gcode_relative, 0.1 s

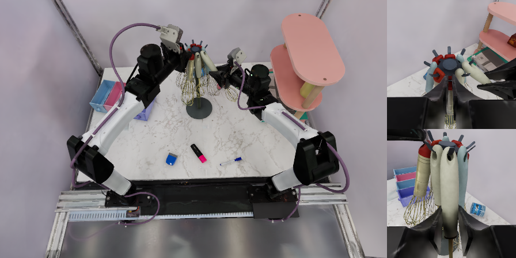R 411 -70 336, 66 75 6, 74 -67 11, 23. L 424 27 418, 82 -58 -3, -58 -82 4, 6. Camera -182 3 956, 48 2 -88, -2 -100 -3

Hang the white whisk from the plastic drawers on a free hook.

T1 G91 G1 X2.4 Y3.8 Z-2.5 A2.3 B-1.6 C-0.1 S0.0
T2 G91 G1 X0.0 Y0.0 Z0.0 A0.0 B0.0 C0.0 S2.9
